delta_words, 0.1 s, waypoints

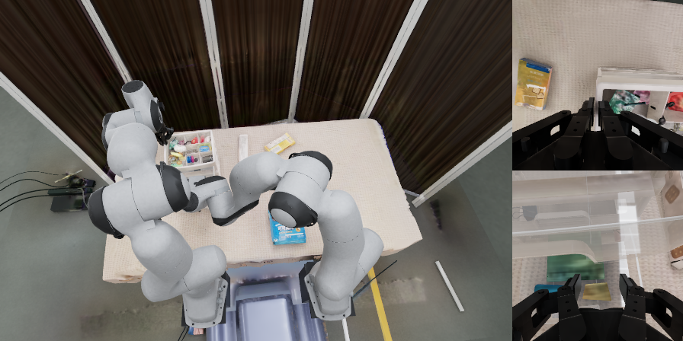R -246 1152 503, -2 89 45, 100 -1 6, 48. L -418 985 682, -1 100 2, 98 1 17, 6. Camera 1226, -2 88 48, 100 2 0

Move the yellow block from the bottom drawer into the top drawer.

R left 5 down 16 near 1 tipaway 1 tipleft 1 close 1 L right 8 down 8 near 2 tipnear 1 ccw 1 tipright 1 close 6
